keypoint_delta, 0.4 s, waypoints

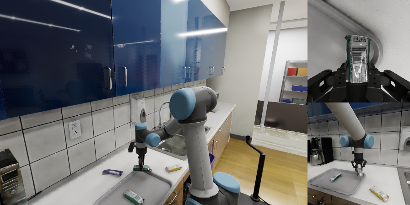R -80 655 911, 0 100 -1, 4 1 100, 31. Camera 727, 0 23 97, 100 0 0

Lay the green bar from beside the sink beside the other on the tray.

R497510399492501535505500470
